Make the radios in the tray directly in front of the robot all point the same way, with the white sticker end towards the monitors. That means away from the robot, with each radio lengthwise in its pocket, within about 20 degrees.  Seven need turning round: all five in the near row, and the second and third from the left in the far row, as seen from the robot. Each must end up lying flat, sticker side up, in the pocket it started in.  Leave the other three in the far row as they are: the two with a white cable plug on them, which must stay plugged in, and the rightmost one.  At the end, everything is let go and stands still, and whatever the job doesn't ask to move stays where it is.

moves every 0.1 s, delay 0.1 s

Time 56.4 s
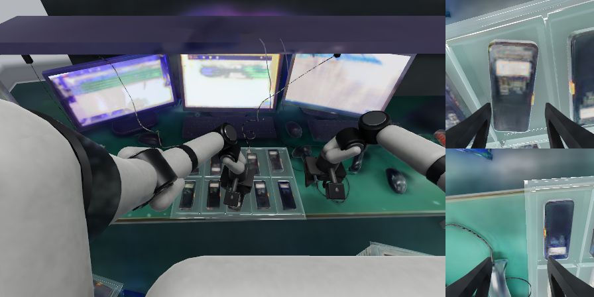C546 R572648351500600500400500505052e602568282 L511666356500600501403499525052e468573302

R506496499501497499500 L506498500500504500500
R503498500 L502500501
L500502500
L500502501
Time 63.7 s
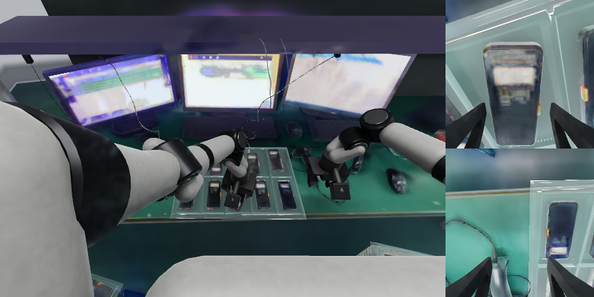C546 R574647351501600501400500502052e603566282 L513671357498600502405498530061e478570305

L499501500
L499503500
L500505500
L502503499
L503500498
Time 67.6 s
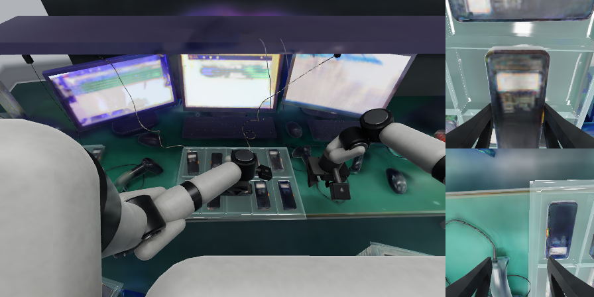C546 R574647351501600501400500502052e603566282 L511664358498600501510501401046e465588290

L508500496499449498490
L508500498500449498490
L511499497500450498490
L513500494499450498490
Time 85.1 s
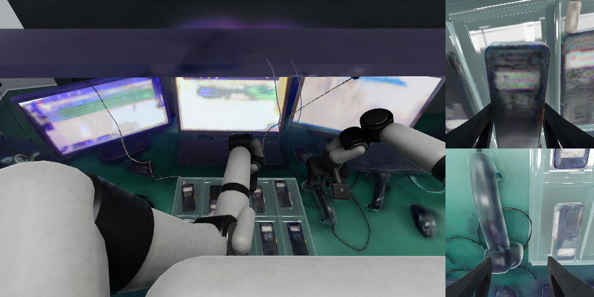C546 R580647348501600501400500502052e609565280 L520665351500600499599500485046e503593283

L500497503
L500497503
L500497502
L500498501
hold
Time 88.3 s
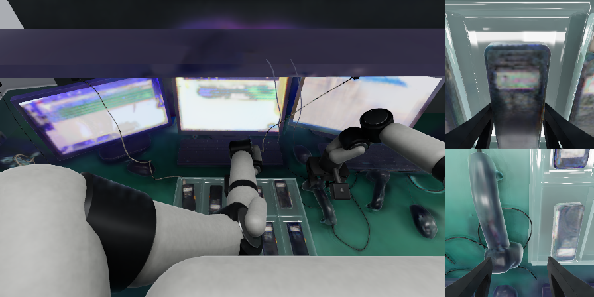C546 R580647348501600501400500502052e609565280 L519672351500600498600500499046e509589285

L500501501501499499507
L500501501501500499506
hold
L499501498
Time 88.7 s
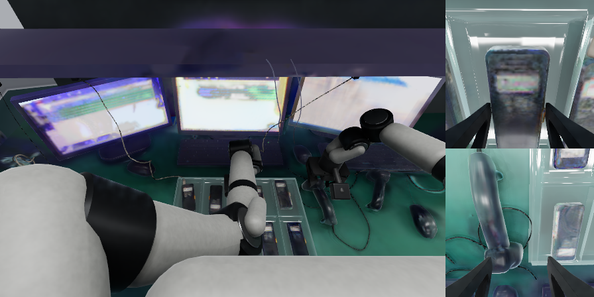C546 R580647348501600501400500502052e609565280 L519672352501600500600499500052e509589285

hold
L500492500
L500483500
L501481500500508500500
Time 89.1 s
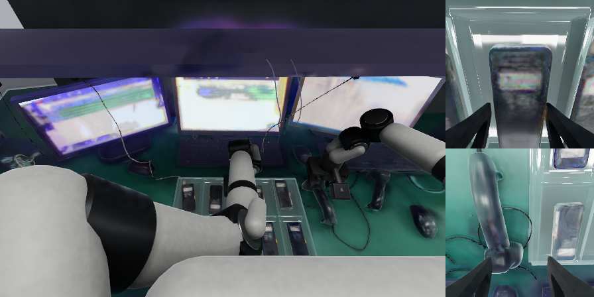C546 R580647348501600501400500502052e609565280 L519670352501600500600499500052e508590284

L501485498500516500500
L497494498500533501500
L493499500500545501500
L485500502500550504500
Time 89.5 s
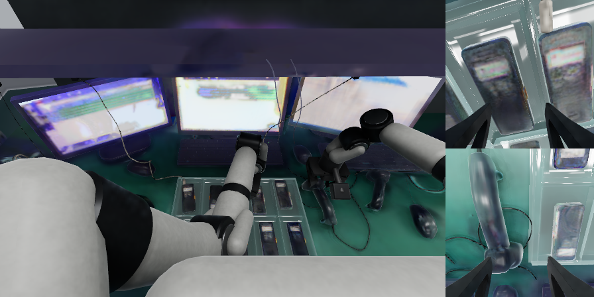C546 R580647348501600501400500502052e609565280 L524666350504600499593496464052e498592285

L477500506501548504500
L482496508502548503500
L486493510502548502500
L490494508501548501500
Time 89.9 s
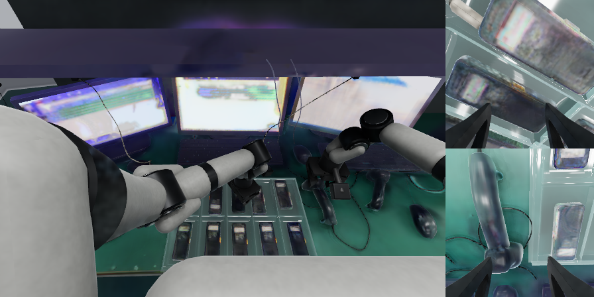C546 R580647348501600501400500502052e609565280 L522667349501600498536497407052e475576297

L491494508502549501500
L491495507502549502500
L494496505501549502500
L495496504501549501500
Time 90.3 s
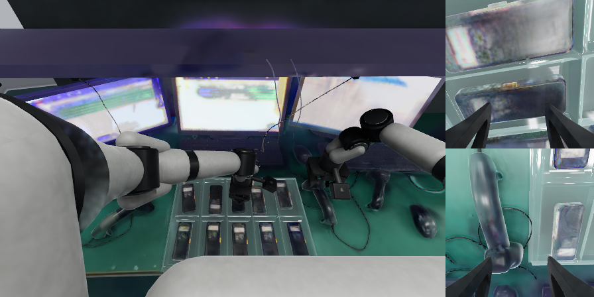C546 R580647348501600501400500502052e609565280 L521667350500600499473499404052e469566300

L495497504501549501500
L492498503501549502500
L494498503501548502500
L486496501500536500500
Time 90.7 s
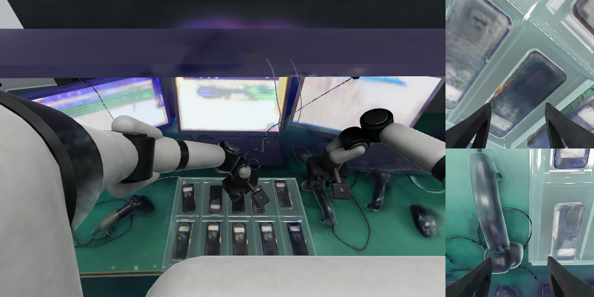C546 R580647348501600501400500502052e609565280 L518667350498600499416498446052e468560302

L477493500500524499500
L467495500501519500500
L463498501501515501500e484493498
L474498501501511501500e488496498
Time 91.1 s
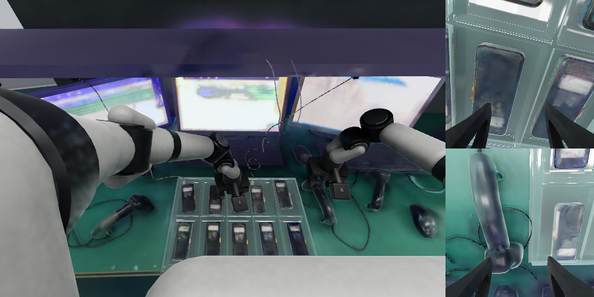C546 R580647348501600501400500502052e609565280 L510665349499600500402499481052e467556302

L483497501501509499500
L489498499500509498500
L489497501500507499500
L489498501500506500500
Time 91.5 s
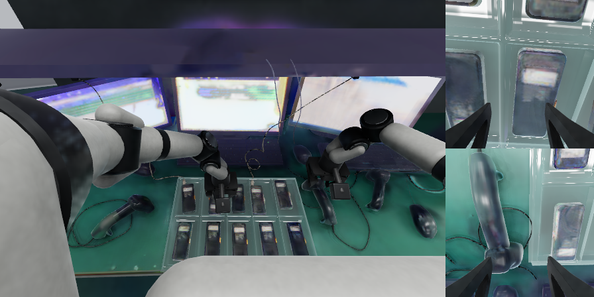C546 R580647348501600501400500502052e609565280 L503665349499600500400499495052e464556302

L489499501500505501500
L491499500500504501500
L493499500501503500500
L496498500
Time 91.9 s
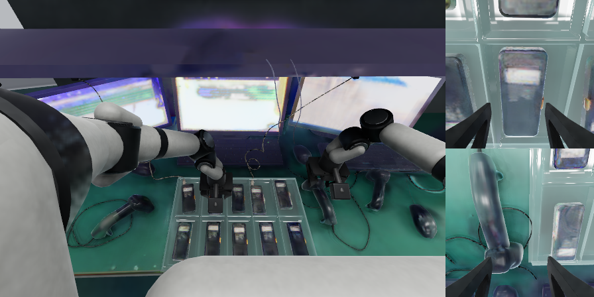C546 R580647348501600501400500502052e609565280 L500666349499600501400499501052e464555302

L496500501
L500502501
L501503501
L501502501
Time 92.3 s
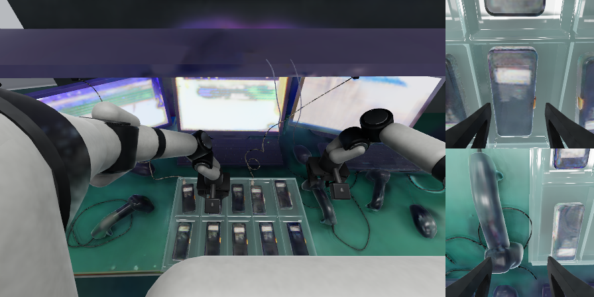C546 R580647348501600501400500502052e609565280 L498666349498600501400498502052e463555302

L502500500
L502500500
hold
hold
L502500499
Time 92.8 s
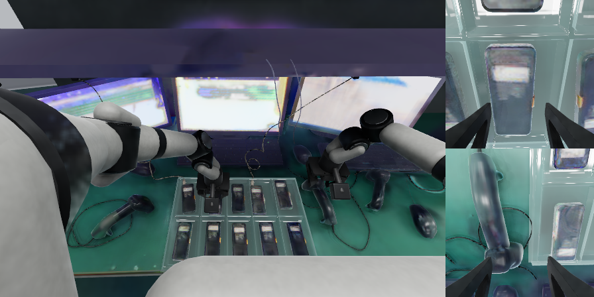C546 R580647348501600501400500502052e609565280 L498666350498600502400498502052e464555302

hold
hold
hold
L500502500499501500512
L500505500499501500512
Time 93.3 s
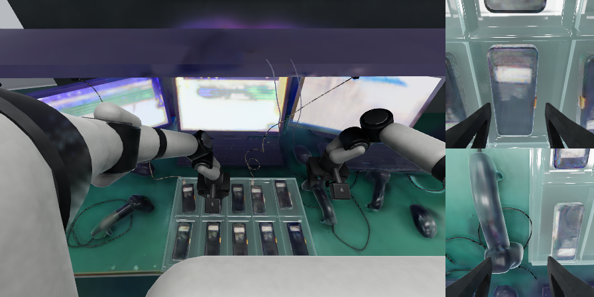C546 R580647348501600501400500502052e609565280 L498666350498600502400498502054e464555302

L502504499499500499507
L503502499
L501502501
L500504501
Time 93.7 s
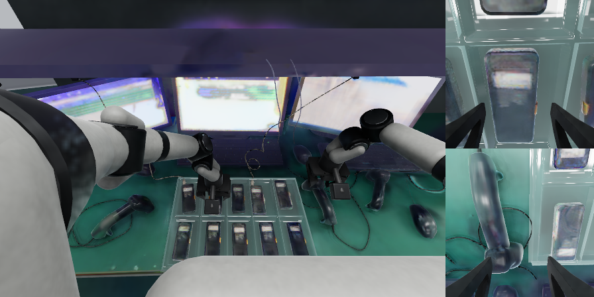C546 R580647348501600501400500502052e609565280 L498668349498600501400498503063e466557302

L501504500
L502504499
L502502500
hold
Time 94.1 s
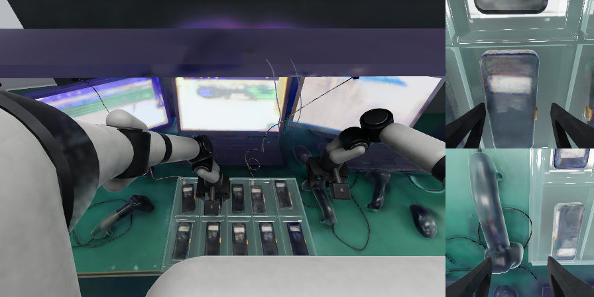C546 R580647348501600501400500502052e609565280 L498670349498600501400498503063e467558302

hold
hold
hold
hold
hold
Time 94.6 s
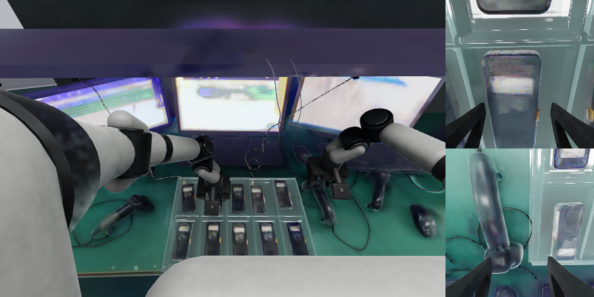C546 R580647348501600501400500502052e609565280 L498671350499600501400499503063e468558302

L500501500
L500503500
L500504499
L501502499
hold
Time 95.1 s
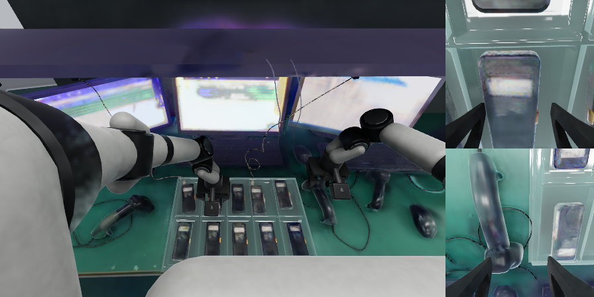C546 R580647348501600501400500502052e609565280 L498672350499600501400498503063e468559302

hold
hold
hold
L500499500500500500460
L500499500500500500460
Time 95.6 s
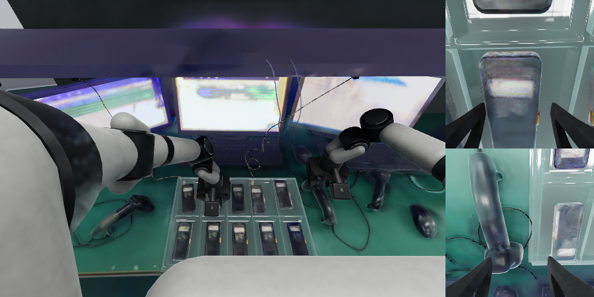C546 R580647348501600501400500502052e609565280 L498672350499600501400499503056e468559302

L500499500500500500460
L500499500500500500460
L500499500500500500460
L500499500500500500460
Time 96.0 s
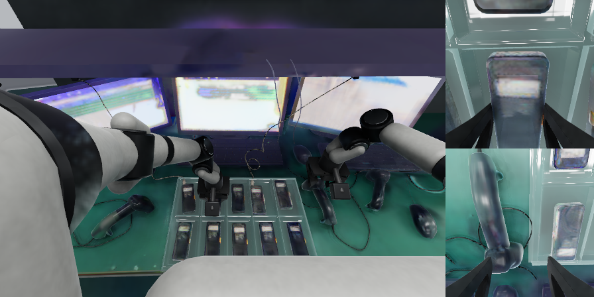C546 R580647348501600501400500502052e609565280 L498672350499600501400499503045e468559302

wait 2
L498492501
L497484503
L498481506501496500490
L494482511501492502490
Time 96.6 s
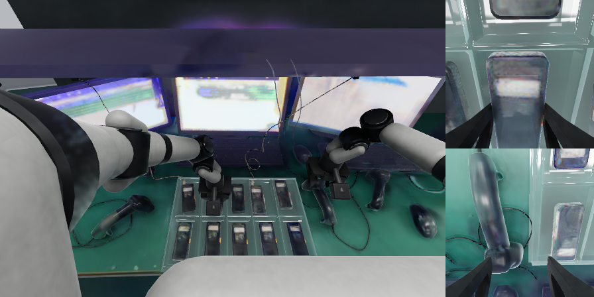C546 R580647348501600501400500502052e609565280 L500669349501600500400501502046e467558302

L495490510501491502490
L497495508501492501490
L500496507501492500490
L500497507500493500490
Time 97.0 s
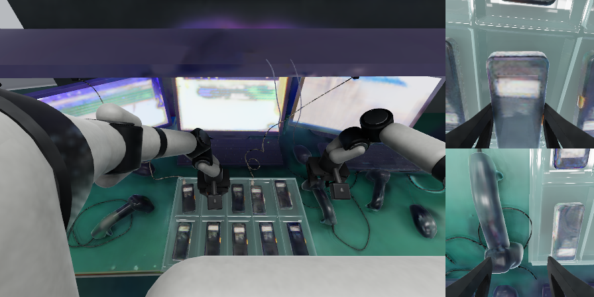C546 R580647348501600501400500502052e609565280 L498666352499600500400499490046e465556302

L500497507500493500490
L499498507500493500490
L500498505500495500490
L500498504501477500490
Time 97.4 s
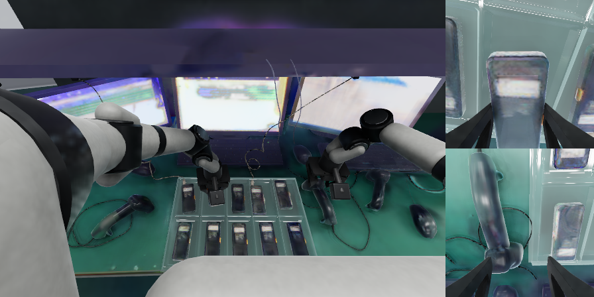C546 R580647348501600501400500502052e609565280 L497664355499600500401499483046e464555302

L500499501500458500490
L496501496499453501490
L491505494498453502490e478511489
L494504493498453501490e484515490
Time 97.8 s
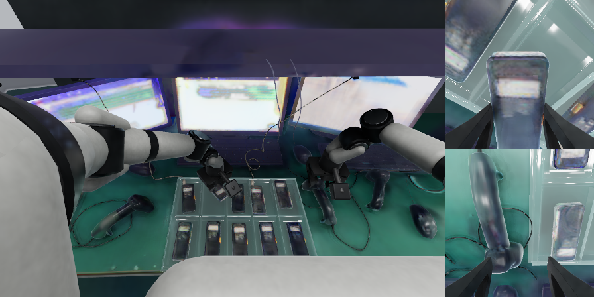C546 R580647348501600501400500502052e609565280 L499663357499600502426501433046e458556300

L499503494498452499490
L499502495498453499490
L501501497499453499490
L503501496500453500490
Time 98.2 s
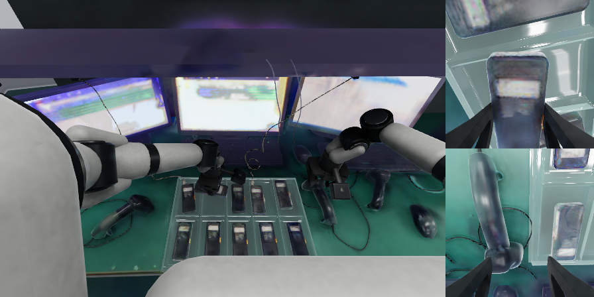C546 R580647348501600501400500502052e609565280 L496664356498600500488500401046e455563297

L508501495499454499490
L508502495499454498490
L505503494499453499490
L505504491498453499490
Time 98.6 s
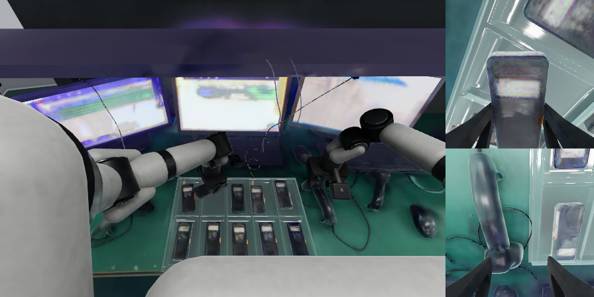C546 R580647348501600501400500502052e609565280 L496663358499600501555502416046e462574295

L509505490498454498490
L511506489498454498490
L512506489498454498490
L515504489497475497490
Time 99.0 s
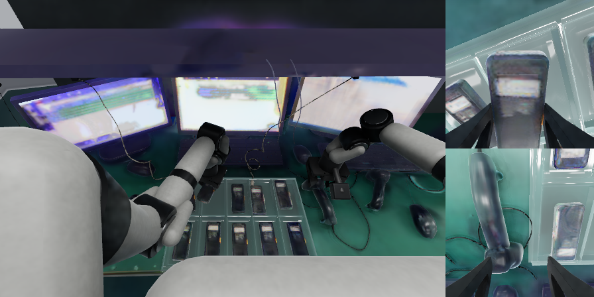C546 R580647348501600501400500502052e609565280 L494663358497600502596504472046e475590289

L517501493498495496490
L510499498
L504498500
L504498500
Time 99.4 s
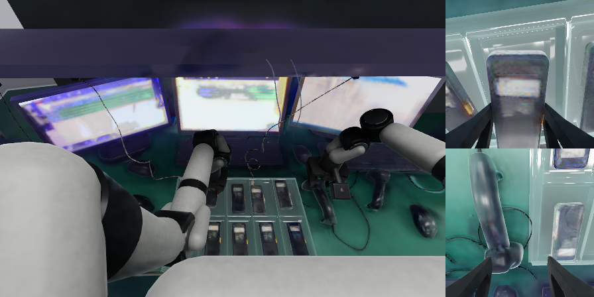C546 R580647348501600501400500502052e609565280 L496665355499600500599501486046e483595286

L504498500
L504498500
L503498500
L502498500
hold
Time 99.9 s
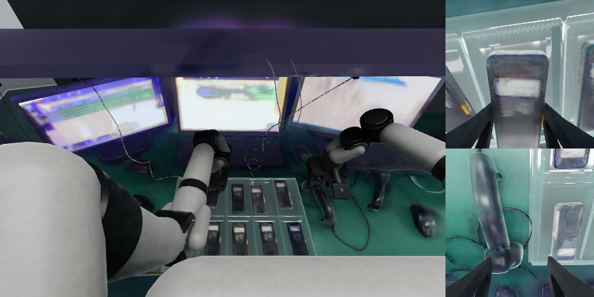C546 R580647348501600501400500502052e609565280 L497665355500600499599500486046e485595285

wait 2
L501503498500492500490
L502508495500483500490
L500512494500487501490
L503516492499497500490
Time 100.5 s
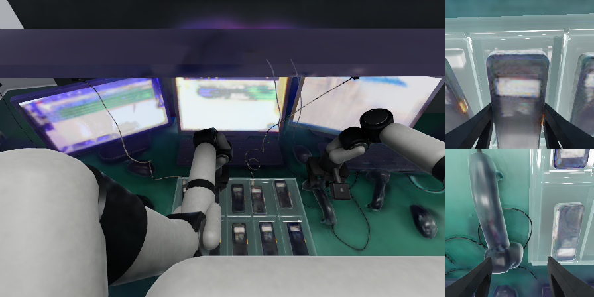C546 R580647348501600501400500502052e609565280 L498665356501600501600499498046e490595285

L498512497
L496510498
L497507499e508498500
L497506501e510497500
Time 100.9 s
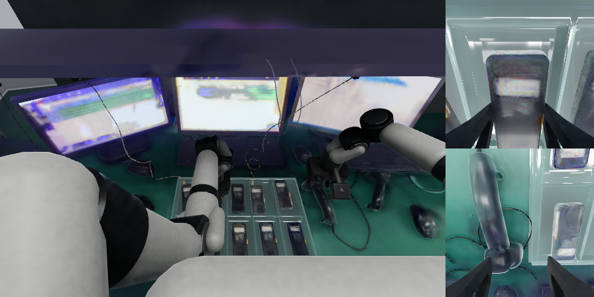C546 R580647348501600501400500502052e609565280 L498670354500600500600500499046e492596284

L501505500
L497507498
L495508497
L494506498
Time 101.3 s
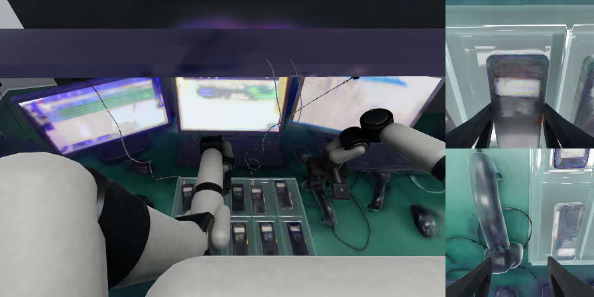C546 R580647348501600501400500502052e609565280 L500671354501600500600499499046e494595284

L494504498
L494504498
L495503498
L495503499
L495502499
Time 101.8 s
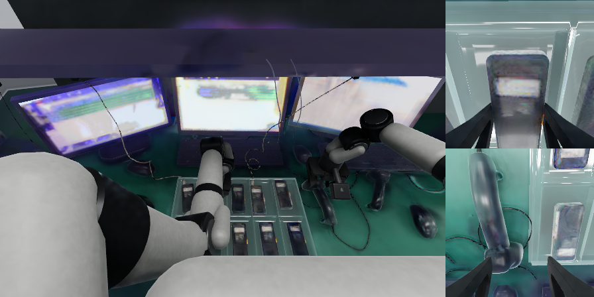C546 R580647348501600501400500502052e609565280 L500672354501600500600499499046e494595284

L496502499
L496501499
L496501500
L496500501
L496500501
L497501500
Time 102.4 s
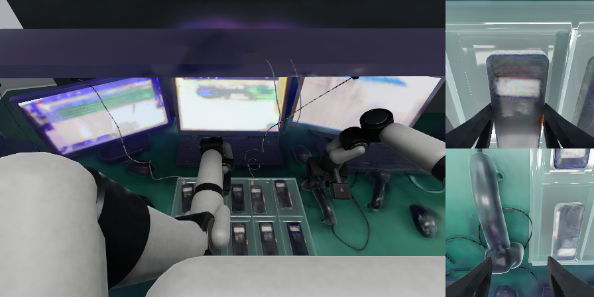C546 R580647348501600501400500502052e609565280 L499672354501600500600499499046e494595284

L497501500
L497501499
L497501500
L497500501
L497500501
L497500500
L497500500
L497500501500499501514
L497499501500500501507
L498500500500500500506
L503499498
